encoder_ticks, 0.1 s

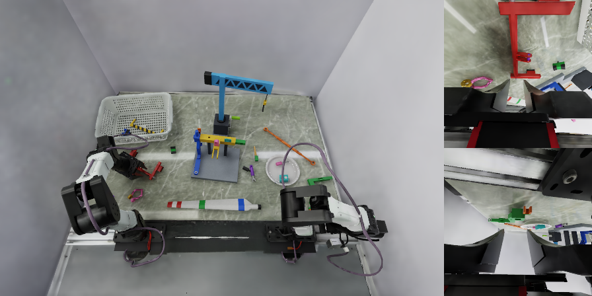R joints -95 64 32 -63 -26 76, 94 -434 72, 44 3 -90, -13 99 -3, 55. L joints 21 81 46 -41 15 -40, 250 332 58, 30 -16 -94, 81 -47 34, 34. Camera -150 -2 952, 50 -2 -86, 0 -100 2
963,2775,2416,1329,1756,2914,55,2289,2968,2571,1576,2216,1589,34

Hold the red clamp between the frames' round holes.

963,2775,2416,1329,1756,2914,56,2279,2991,2554,1626,2214,1579,35
